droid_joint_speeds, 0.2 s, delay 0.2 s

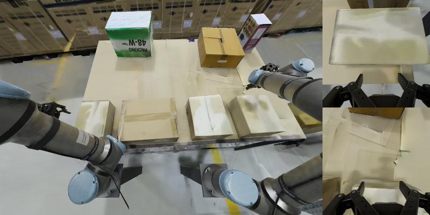R joints -114 -120 -99 -37 98 -31, 581 -670 202, 27 2 -96, 13 -99 1, 88. L joints -26 -108 -115 -64 81 152, 348 624 168, 2 -33 -94, -100 -5 0, 87. Camera 82 -1 905, 44 0 -90, 0 -100 0

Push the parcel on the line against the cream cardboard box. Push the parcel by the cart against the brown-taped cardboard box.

[-0.17, -0.11, 0.21, -0.30, 0.05, -0.80, 0.00, 0.00, 0.00, 0.00, 0.00, 0.00, 0.00, 0.00]
